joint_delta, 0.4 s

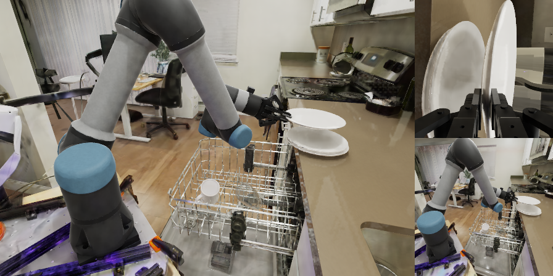R joints -184 -58 118 -218 -125 -77, 642 -54 98, 71 -63 -31, 24 -21 95, 8. Camera -28 -493 375, 53 73 -44, 81 -59 0

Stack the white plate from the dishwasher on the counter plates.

R467494500499522490492
